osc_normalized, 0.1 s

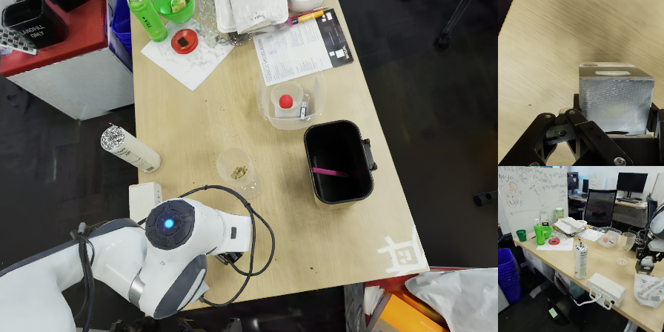R 431 -103 94, 2 1 -100, 74 67 2, 61. Camera 386 -284 825, 29 17 -94, 3 -99 -17

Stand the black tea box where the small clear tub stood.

[0.046, 0.133, 0.010, 0.001, -0.003, 0.140, 0.51]
